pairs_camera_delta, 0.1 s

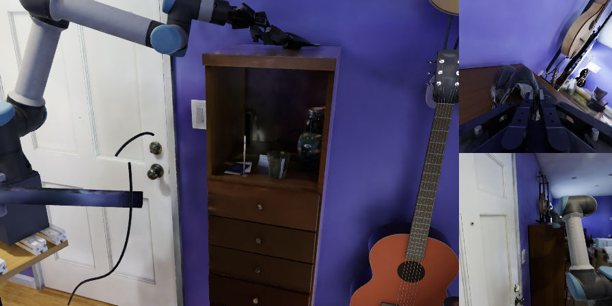R 95 -417 1174, 97 15 20, 22 -13 -97, 6. Camera 493, 0 -94 -35

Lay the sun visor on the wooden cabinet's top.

position x=+0 y=+0 z=+0 rotation rx=+0.0 ry=+0.0 rz=-0.1 grip=-2
